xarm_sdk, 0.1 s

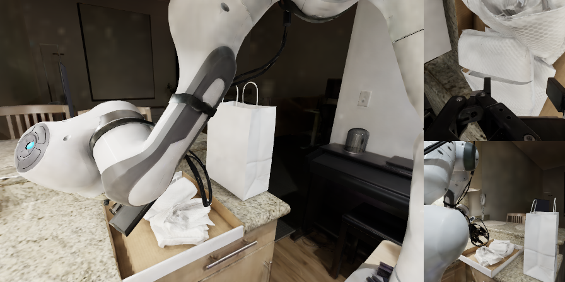R 520 259 -3, 44 -60 -66, -5 72 -69, 67. Camera 16 418 318, 77 -56 -30, -58 -82 2
arm.set_servo_cartesian([520.3, 258.5, -3.4, -133.9, 16.6, -159.4])
arm.set_gripper_position(648)

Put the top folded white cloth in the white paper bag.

arm.set_servo_cartesian([524.2, 253.8, -12.0, -132.3, 16.4, -159.0])
